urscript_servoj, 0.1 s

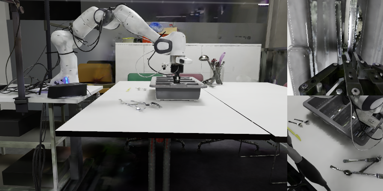R joints -14 54 -1 -73 2 127 -16, 722 -192 52, -1 0 -100, 0 100 0, 9. Camera 607 -1456 266, -6 98 -18, 100 6 0
servoj([-0.2435, 0.9424, -0.0204, -1.2734, 0.0351, 2.2175, -0.2716])
rq_move(229)

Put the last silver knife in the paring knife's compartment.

servoj([-0.2428, 0.9420, -0.0203, -1.2816, 0.0346, 2.2311, -0.2709])
rq_move(255)
